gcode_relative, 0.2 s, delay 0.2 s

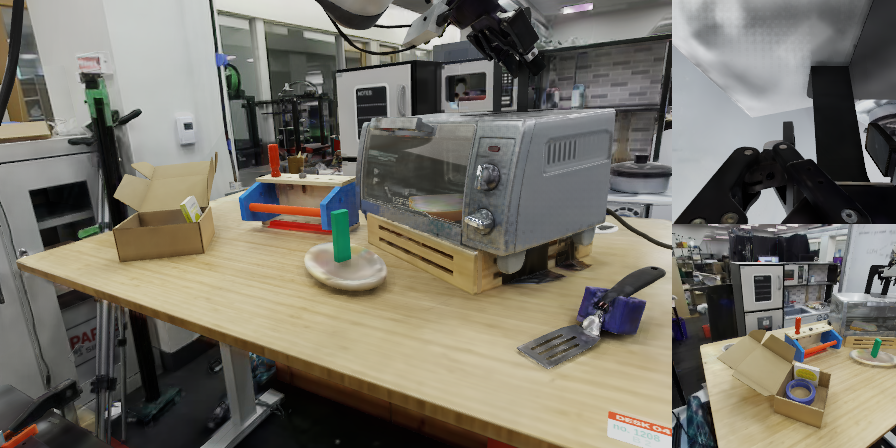R 740 -344 317, 39 -53 -75, 80 60 -1, 53. Camera -25 -445 296, 81 51 -29, 51 -86 -7

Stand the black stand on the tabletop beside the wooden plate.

G91 G1 X0.3 Y0.1 Z-0.4 A0.0 B0.0 C0.0 S54.1
